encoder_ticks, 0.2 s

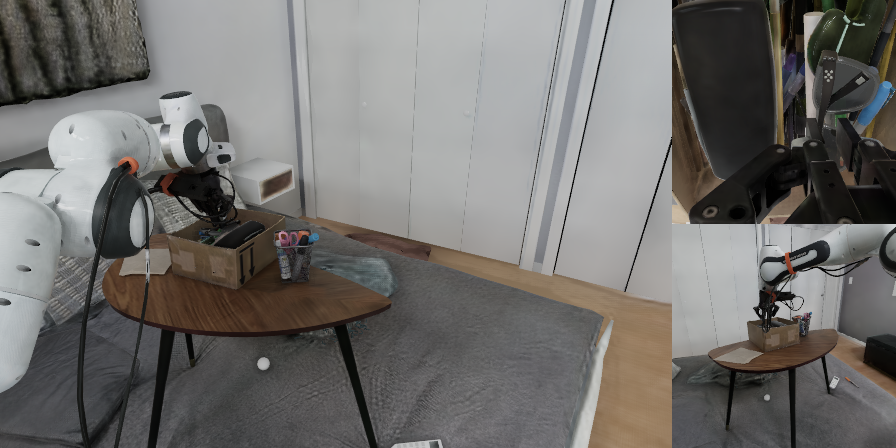R joints 16 46 8 -59 -12 117 27, 778 267 109, 26 -1 -97, 2 100 0, 19. Camera -92 -462 584, 83 38 -40, 41 -91 -1
2225,2574,2140,1374,1906,3380,2357,19

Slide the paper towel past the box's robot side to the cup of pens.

2235,2570,2149,1406,1905,3342,2357,18
